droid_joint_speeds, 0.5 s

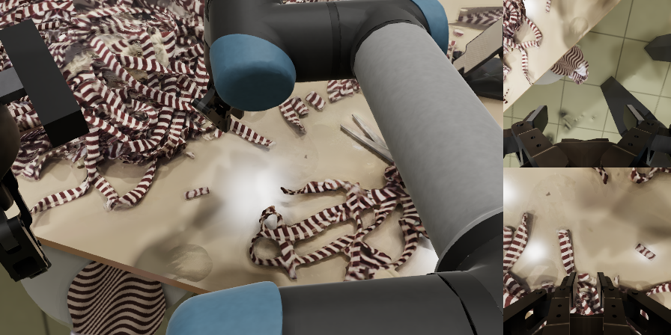R joints -157 -46 69 -114 -86 133, 643 183 76, -2 8 -100, -93 35 4, 24. L joints -203 -118 117 -89 -90 18, 325 255 302, 0 0 -100, -67 -74 0, 85. Camera 163 -2 768, 50 16 -85, 31 -95 0

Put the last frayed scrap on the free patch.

[0.05, 0.00, -0.01, 0.03, -0.04, 0.04, 0.72, 0.00, 0.00, 0.00, 0.00, 0.00, 0.00, 0.00]
